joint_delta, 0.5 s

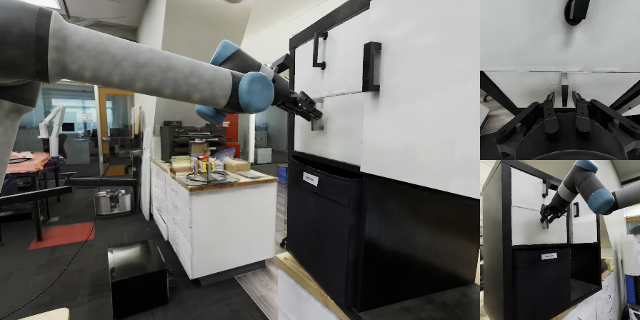R joints -179 -74 81 -158 -104 4, 766 93 507, 85 -23 -48, -23 -97 6, 40. Camera 239 -439 484, 49 86 -14, 87 -49 2

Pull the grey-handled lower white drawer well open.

R497509492497503499500
